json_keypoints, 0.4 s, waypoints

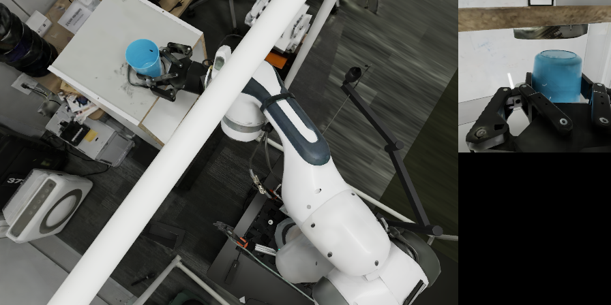R 636 -112 561, 95 31 -1, -31 95 6, 68. Camera 278 40 1224, 10 -14 -99, -82 -58 0
{"arm": {"points": [522.3, -149.3, 562.6, 649.9, -153.7, 558.5, 622.8, -70.5, 563.6]}}

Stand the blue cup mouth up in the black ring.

{"arm": {"points": [541.8, -143.5, 546.7, 663.7, -132.3, 545.8, 649.9, -86.1, 545.8]}}
